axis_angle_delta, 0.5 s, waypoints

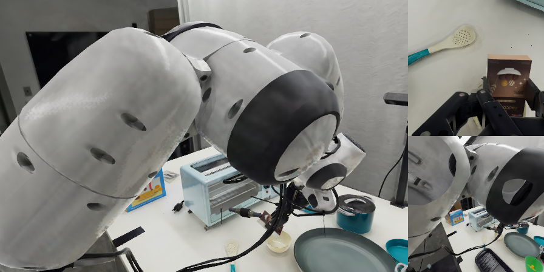R 609 161 89, -26 53 -81, 91 42 -1, 44. Camera 109 -275 583, 52 80 -29, 82 -57 -10

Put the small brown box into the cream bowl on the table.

position: 0.6 -0.6 -3.7; rotation: -0.67 -0.73 -0.12 1.3; gripper: 4.4
